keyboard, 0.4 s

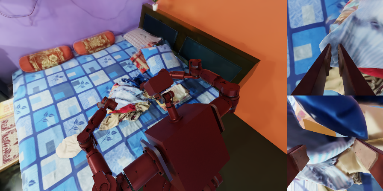R -5 1034 892, -56 82 13, 79 48 37, 66. L -309 994 689, -17 86 48, 93 -2 36, 10. Camera 1127, 1 78 62, 100 -1 0

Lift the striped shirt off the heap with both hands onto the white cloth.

R> f2 x2 L> x10
